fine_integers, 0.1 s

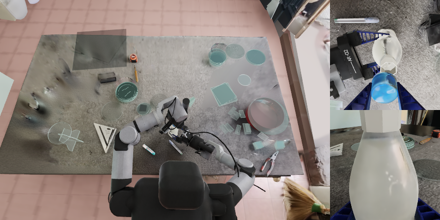R 429 -24 100, 53 84 -11, 84 -54 0, 66. L 422 -33 246, 0 0 -100, 72 70 0, 35. Camera 77 31 1325, 38 0 -93, 1 -100 0
42937,-2424,9972,-17176,-9460,-15348,6579,42166,-3307,24605,-12196,-28918,-36,3506

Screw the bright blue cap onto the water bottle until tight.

43031,-2369,9896,-17149,-9481,-15370,2560,42288,-3461,24136,-12342,-28841,0,0
